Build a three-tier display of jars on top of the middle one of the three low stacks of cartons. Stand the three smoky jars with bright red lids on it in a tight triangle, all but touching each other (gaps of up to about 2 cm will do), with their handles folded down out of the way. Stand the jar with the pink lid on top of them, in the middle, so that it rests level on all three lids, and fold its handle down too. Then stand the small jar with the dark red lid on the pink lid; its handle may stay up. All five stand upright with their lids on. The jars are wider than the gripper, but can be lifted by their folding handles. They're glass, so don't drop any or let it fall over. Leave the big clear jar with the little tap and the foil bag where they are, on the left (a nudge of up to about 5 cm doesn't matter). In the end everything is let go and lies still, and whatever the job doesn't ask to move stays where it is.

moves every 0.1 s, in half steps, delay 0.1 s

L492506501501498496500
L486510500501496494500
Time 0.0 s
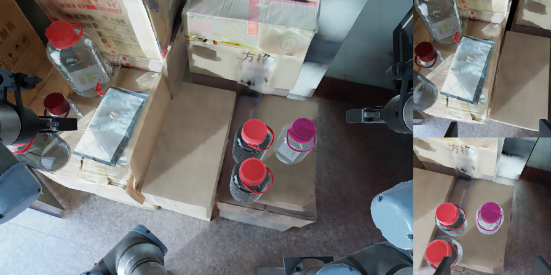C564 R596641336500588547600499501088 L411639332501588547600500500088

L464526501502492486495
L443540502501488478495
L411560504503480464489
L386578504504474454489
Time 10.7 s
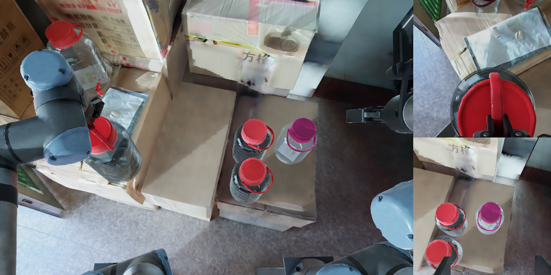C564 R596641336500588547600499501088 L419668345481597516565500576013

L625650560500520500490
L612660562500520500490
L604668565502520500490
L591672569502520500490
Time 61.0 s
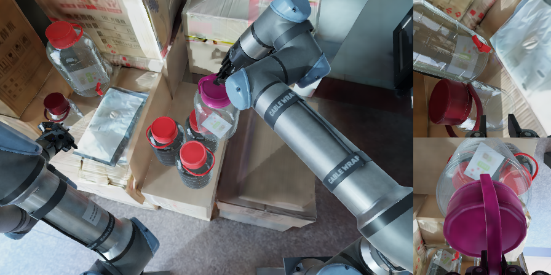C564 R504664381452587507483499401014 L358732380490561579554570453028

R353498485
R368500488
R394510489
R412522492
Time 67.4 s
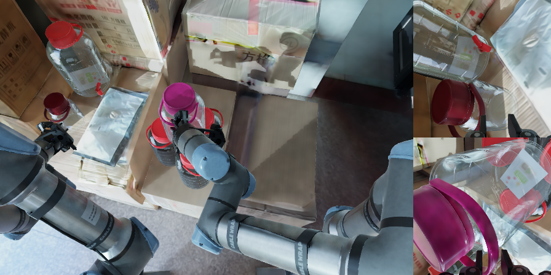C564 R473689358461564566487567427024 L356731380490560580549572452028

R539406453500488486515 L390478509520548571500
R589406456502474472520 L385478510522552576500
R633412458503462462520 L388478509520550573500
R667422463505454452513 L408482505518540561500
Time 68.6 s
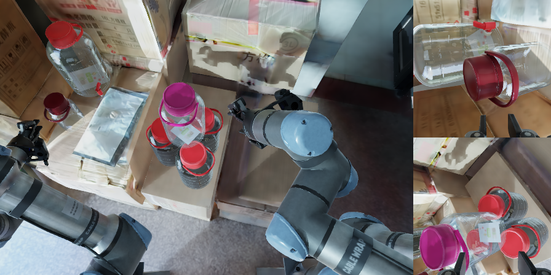C564 R523663346471581552556558441059 L334727382494543590491590457028

R713432467504442442510
R711432467504442442511
R711434467504442440510
R711434467504444440511
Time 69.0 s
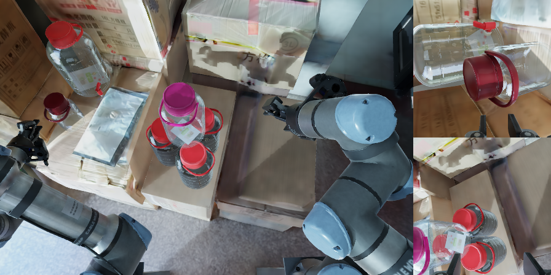C564 R549655343480586547581542458070 L334727382494543590491590457028

R711434467504444440511
R698436469506446444510
R686440471505450448509
R659448474504456456508
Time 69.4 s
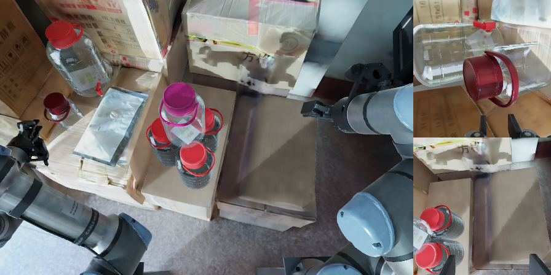C564 R574648339491589546596520480080 L334727382494543590491590457028

R636454479503462462506
R603464482502472472500
R577472486501480478500
R550480491502488486500
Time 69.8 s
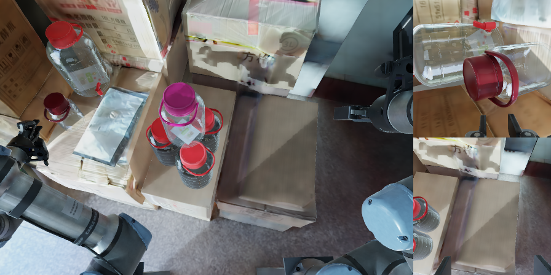C564 R591643337499589546600504496087 L334727382494543590491590457028

R529488494501492492500
R517492496
R508494497
R504496499
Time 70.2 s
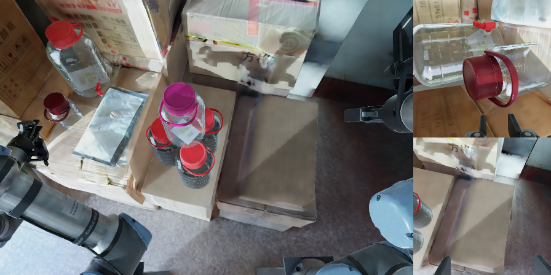C564 R595641336501589546600499500087 L334727382494543590491590457028

R502496498
hold
hold
hold
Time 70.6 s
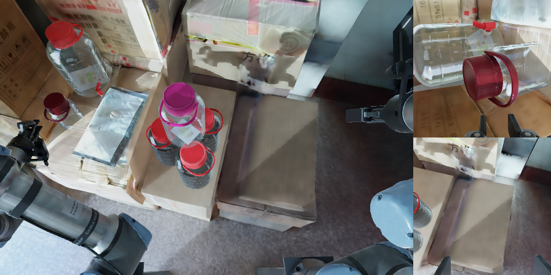C564 R596641336501589546600499501087 L334727382494543590491590457028

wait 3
L501516506
L502530514500498502500
L505556525
L507576535500494500500
L510584542502494500500
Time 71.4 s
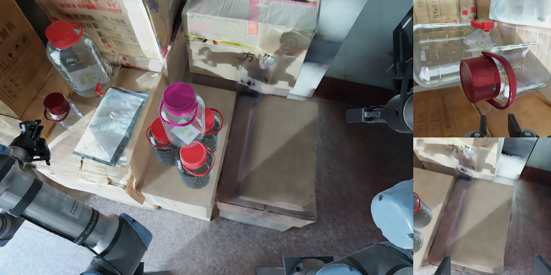C564 R596641336500589546600499501087 L334730383493543590490590456028

L511586548502494500500
L512568546
L510550546
L509534540
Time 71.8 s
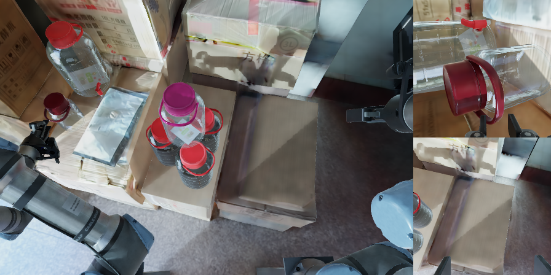C564 R596641336500589546600499501087 L335739389491542590491590457028

L507524535
L506516529
L505512523
L503504521
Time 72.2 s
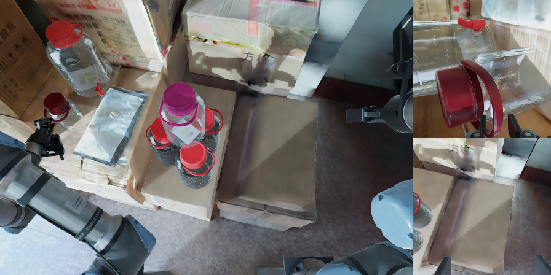C564 R596641336500589546600499501087 L336742393490542590491590457028

L504498517
L502492514
L502488512
L501480510
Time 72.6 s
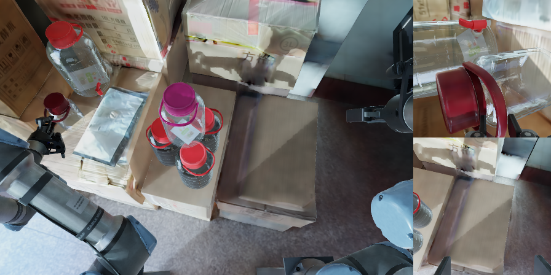C564 R596641336501589546600499501087 L337742395491542590491590457028

L501474508
L499464506
L499458504
L501448504
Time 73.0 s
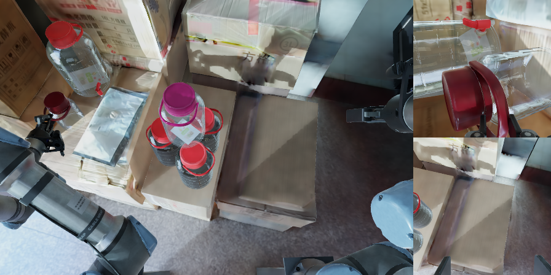C564 R596641336501589546600499501087 L337739396490542590491590457028

L501442504498500500500
L503440510492500501500
L504440517488500502500
L505444523475500505500
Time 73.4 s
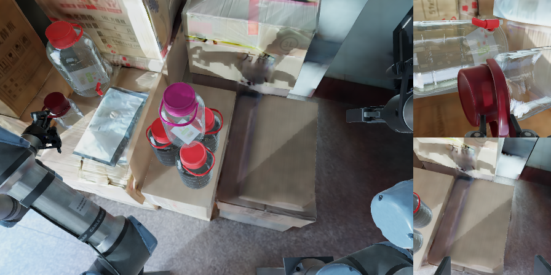C564 R596641336501589546600499501087 L337733397490543590492589456028

L506450529463500507500
L508458531448500511500
L508462531434500513500
L508474531425500516500
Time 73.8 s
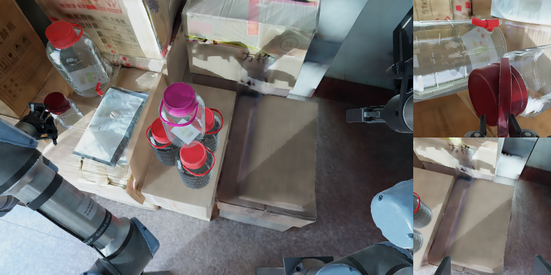C564 R596641336501589546600499501087 L337727400489555583490582444028

L508482529419500517500
L508488527417500517500
L508490527415502516500
L509492525415502516500
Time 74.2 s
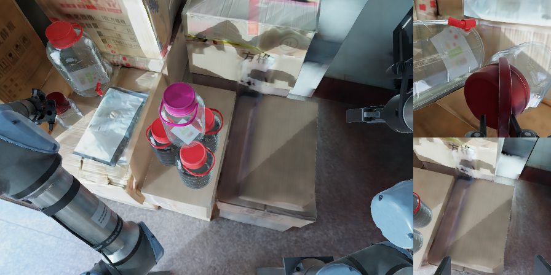C564 R596641336501589546600499501087 L338726404485578561485559421028

L509492525417502517500
L509494523419500517500
L509498523421500515500
L507502521432500513500
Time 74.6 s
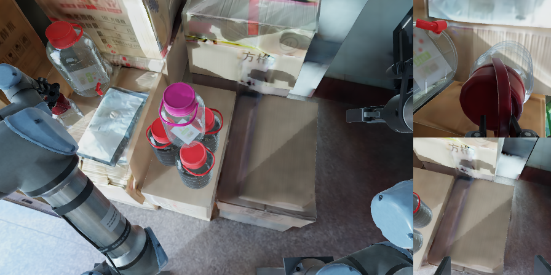C564 R596641336501589546600499501087 L339725407479593531482527405028

L506502517442500510500
L504504513463500507472
L503504506479500505472
L501506504490500503472
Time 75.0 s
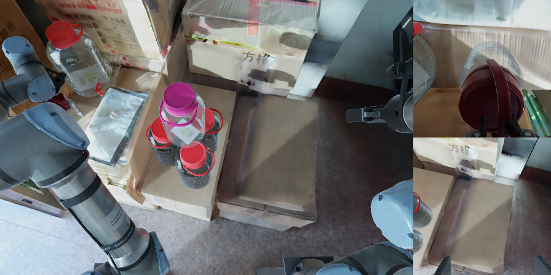C564 R596641336501589546600499501087 L339725410475597507482503402028

L502506502
L500506500498500500479
L500506500500500500487
L500506500500500500487
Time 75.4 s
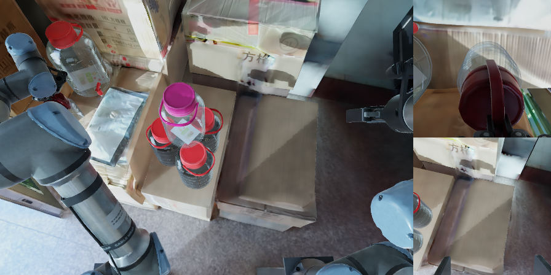C564 R596641336501589546600499501087 L339725410474596505481500402013

L500504500500500500487
L500504500
L500504500
L500504500
L500504498
L500498498
L500492498
L500476500
L498458500
L502430498
L502404500
L512374500502502500490
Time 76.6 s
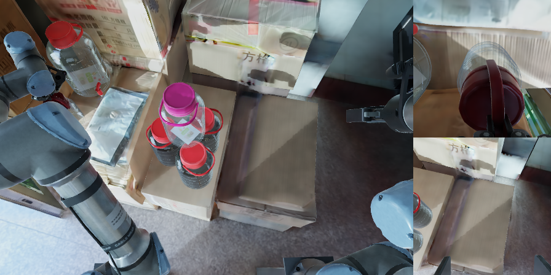C564 R596641336501589546600499501087 L340722410475597504481499402013

L523356497502504500490
L541342494502512500490
L558334490502520500490
L581336485502530500490
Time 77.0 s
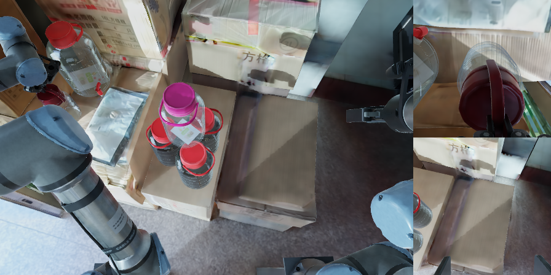C564 R596641336501589546600499501087 L342708409475597504480499402013

L600340480502536500490
L621346474502542500490
L633350470502544500490
L646354468502546500490
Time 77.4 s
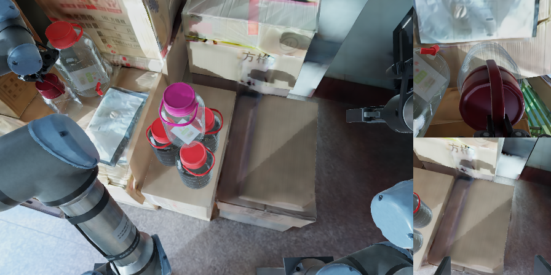C564 R596641336501589546600499501087 L353689407476597508466499406013

L650356464502548500490
L652356465502548500490
L652356465502548500490
L650356464502548500490
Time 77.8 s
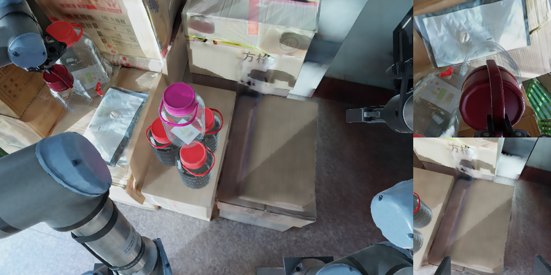C564 R596641336501589546600499501087 L371673403478597513449500414013

L650356464500548500490
L648356466502548500490
L648354466502548500490
L650356464502548500490
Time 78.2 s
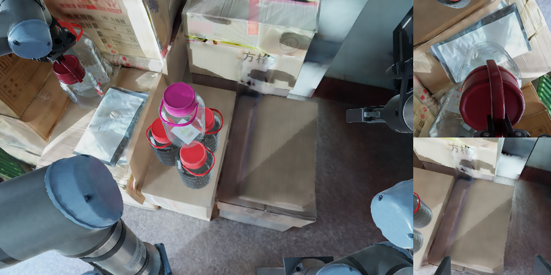C564 R596641336501589546600499501087 L389657399482597516433500426013

L652356465502548500490
L653360463502546500490
L655362463502546500490
L655372461502542500490
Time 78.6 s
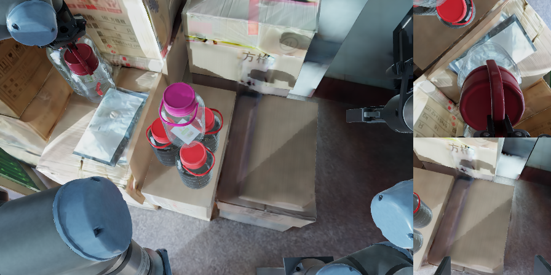C564 R596641336501589546600499501087 L407641396485597520419500441013

L655378461502540500490
L657392461502536500490
L657402461502532500490
L661418460502526500490
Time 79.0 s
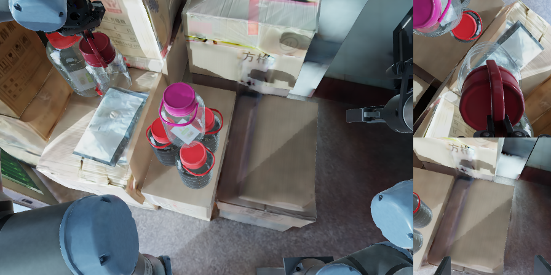C564 R596641336501589546600499501087 L425627392489597522411500455013

L663432458502522500490
L665450458502514500490
L663464458502510500490
L657476459
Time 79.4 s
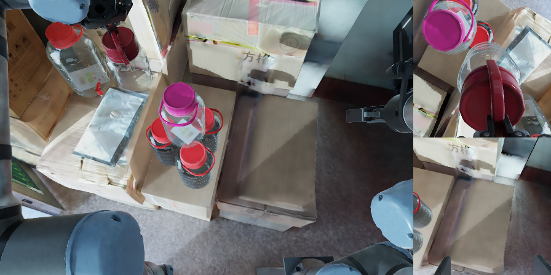C564 R596641336501589546600499501087 L445620387491597523407500464013

L651486461
L634494464
L622500469
L598514475
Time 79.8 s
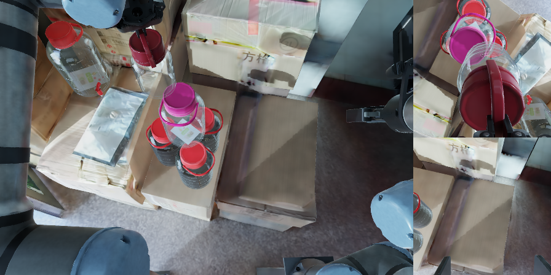C564 R596641336501589546600499501087 L463618383492597523406500466013

L579524481
L557530486
L540534489
L523530493
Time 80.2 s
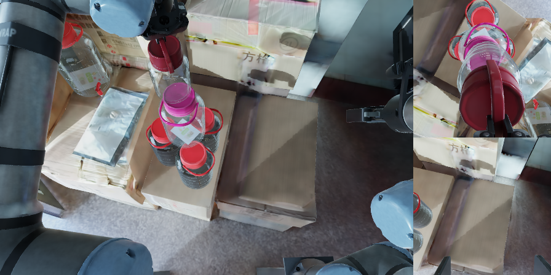C564 R596641336501589546600499501087 L473621380492597523406500466013

L513526494
L507518495
L503514496
L500506498
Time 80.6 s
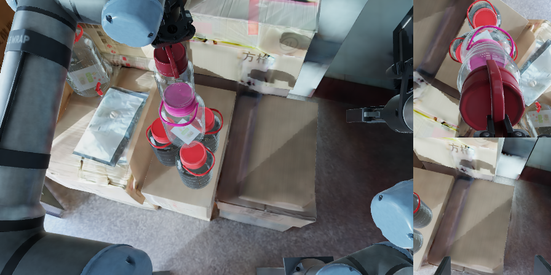C564 R596641336501589546600499501087 L476626380491597523406500466013

hold
hold
hold
hold
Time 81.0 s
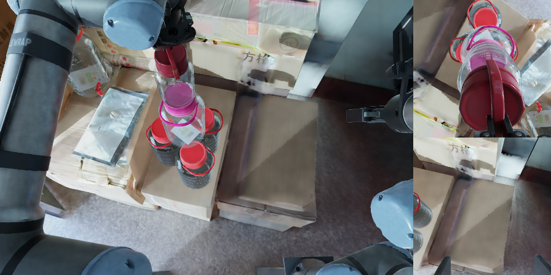C564 R596641336501589546600499501087 L476626380492597523406500466013

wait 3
L500498498
L500500500
L500502500500500500519
L500502500500500500519
L500500500500500500519
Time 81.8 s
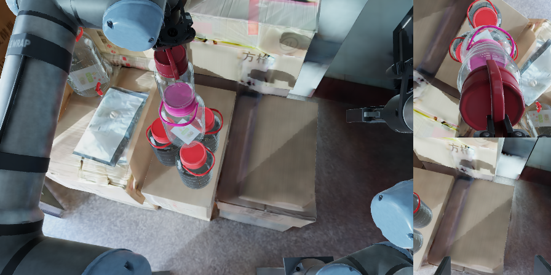C564 R596641336501589546600499501087 L475626380491597524406500466013

L500500500500500500519
L500490500500500500517
L500484500
L499460496500500500507
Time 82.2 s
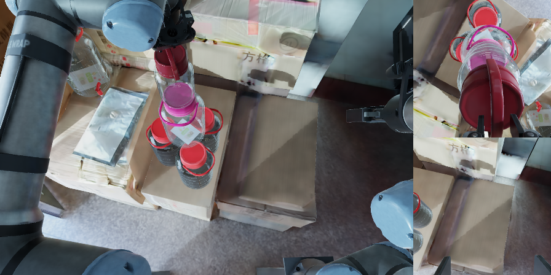C564 R596641336501589546600499501087 L475626379491597524406500466032

L497440490498500500507
L484434455498500500522
L473432419498500500522
L455446373498500500532
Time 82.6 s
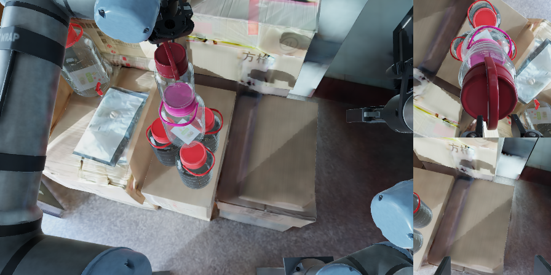C564 R596641336501589546600499501087 L475619378491597524406500466037

L444456335500500500529
L438470320500500500533
L437480315500500500525
L444486335498500500526
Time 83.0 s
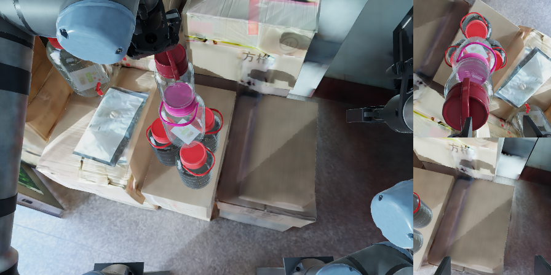C564 R596641336501589546600499501087 L469613360491597524406500466063

L452492354498500500518
L463496388498500500515
L473498417498500500509
L483500447498500500506
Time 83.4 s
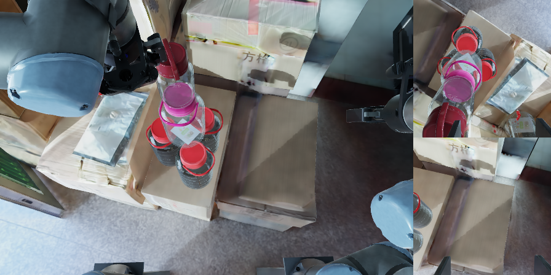C564 R596641336501589546600499501087 L463611342491597524406500465084

L490502468
L494502483
L497502492
L499502496
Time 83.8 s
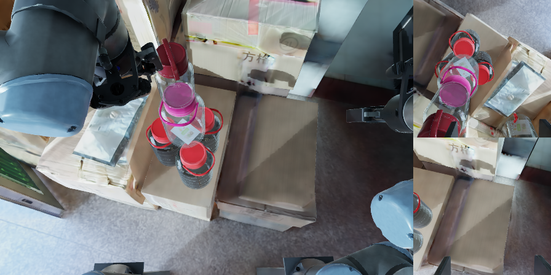C564 R596641336501589546600499501087 L461611337491597524406500465087

hold
hold
hold
hold
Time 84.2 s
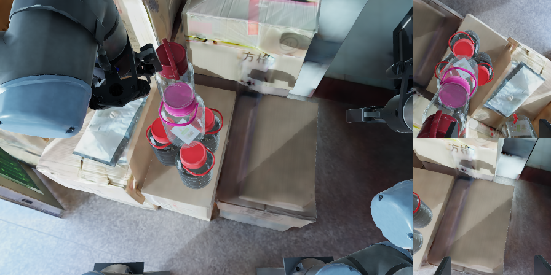C564 R596641336501589546600499501087 L461611337491597524406500465087

hold
hold
hold
hold
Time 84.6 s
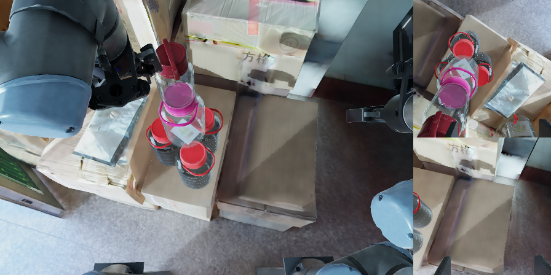C564 R596641336501589546600499501087 L461611337492597523406500466087

hold
hold
hold
hold
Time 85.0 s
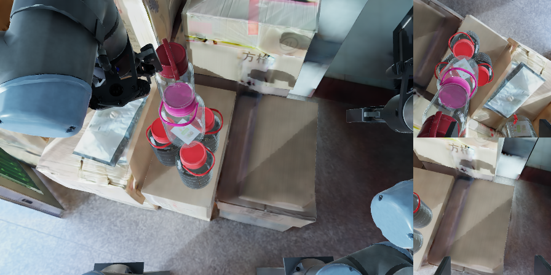C564 R596641336501589546600499501087 L461611337492597523406500466087

done
